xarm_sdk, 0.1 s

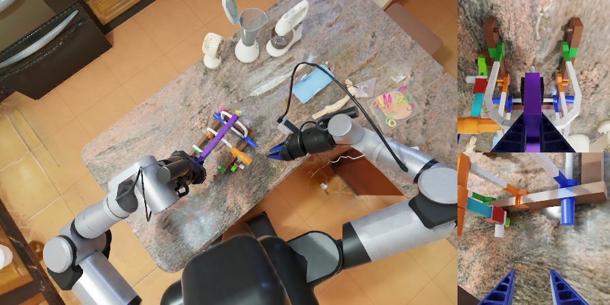R 289 -289 97, 26 67 -70, 44 -72 -53, 34. L 360 -40 181, 15 -30 -94, 90 44 0, 14. Camera 223 -84 960, 15 -7 -99, -43 -90 0
right.set_servo_cartesian([289.1, -288.8, 96.9, -142.8, -28.8, 11.5])
right.set_gripper_position(281)
left.set_servo_cartesian([360.1, -39.6, 181.1, 179.7, 19.9, 115.7])
left.set_gripper_position(114)

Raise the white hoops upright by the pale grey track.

right.set_servo_cartesian([289.0, -288.6, 96.9, -142.7, -28.8, 11.5])
left.set_servo_cartesian([362.1, -44.0, 182.1, 179.8, 20.0, 115.8])
left.set_gripper_position(0)
